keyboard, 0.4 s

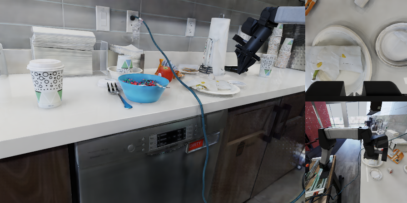R 390 143 841, -44 89 9, 89 42 20, 4. Camera 234, 3 35 94, 100 -8 0

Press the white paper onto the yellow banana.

> a14 f10 s8 q3 l5 z2
